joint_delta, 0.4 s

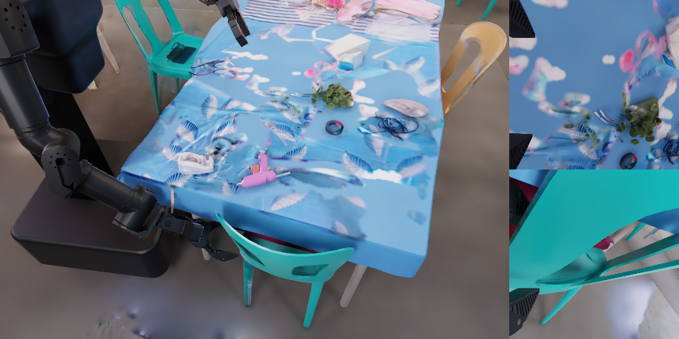R joints -11 -19 31 -38 -70 -14 16, 497 -284 -211, 83 18 -53, -17 -83 -54, 76. L joints 7 74 6 -122 128 42 52, 437 303 142, 47 -17 -87, 11 -96 24, 108. Camera 653 -825 817, -12 63 -76, 99 16 -2

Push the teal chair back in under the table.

R523504501501500480512501
